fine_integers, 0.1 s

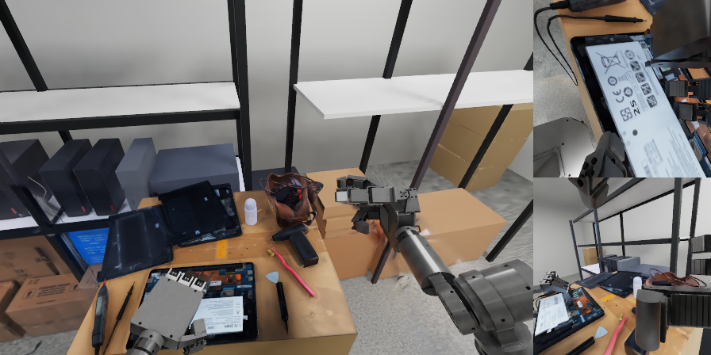R 502 -179 264, 30 95 1, -73 22 64, 124, tips -61 -28 152, -102 -168 146, -78 -190 142, -6 -90 64. L 342 177 41, -2 4 -100, 98 21 -1, 74, tips -57 72 136, -80 166 130, -47 172 130, -11 105 33. Base. Camera 54 1 646, 81 0 -58, -1 -100 0
50239,-17916,26416,-5028,17134,14997,12372,-6054,-2806,15194,-10195,-16826,14622,-7817,-18960,14235,-571,-9005,6361,34202,17719,4109,-19475,-24181,-299,7419,-5678,7165,13615,-7954,16625,13042,-4723,17206,13011,-1103,10506,3262,0,0,0

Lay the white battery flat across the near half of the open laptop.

50242,-17921,26425,-5025,17123,14991,12400,-6048,-2832,15189,-10224,-16866,14615,-7858,-19019,14221,-567,-9013,6390,34201,17723,4065,-19476,-24178,-306,6861,-5717,7077,13681,-7943,16604,13042,-4723,17205,13011,-1114,10507,3226,1,1,1
